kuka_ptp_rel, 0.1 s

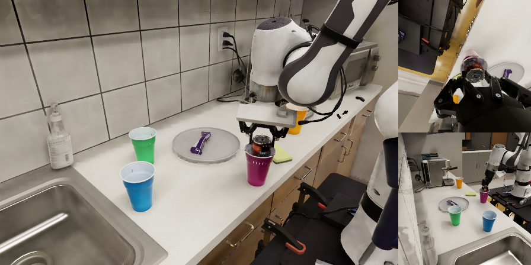R joints -14 -17 4 -170 -32 159 80, 342 -77 272, 11 -23 -97, 89 45 -1, 58. Camera 5 545 654, 61 -65 -46, -73 -69 0

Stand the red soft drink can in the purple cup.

PTP_REL {A1 0.03, A2 -0.04, A3 0.00, A4 -0.02, A5 0.08, A6 -0.04, A7 -0.05}
GRIP(45.4)
